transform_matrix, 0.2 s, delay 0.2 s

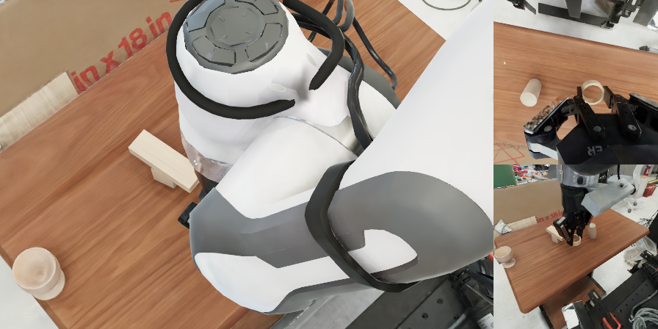R 499 105 77, 3 0 -100, -23 97 -1, 40. Camera 267 278 826, 31 -26 -91, -64 -77 0
matrix: -0.972 -0.234 0.032 0.499 -0.235 0.972 -0.002 0.105 -0.031 -0.010 -0.999 0.077; gripper: 0.040

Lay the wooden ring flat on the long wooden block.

matrix: -0.968 -0.251 0.000 0.556 -0.251 0.968 0.004 0.115 -0.001 0.004 -1.000 0.094; gripper: 0.000
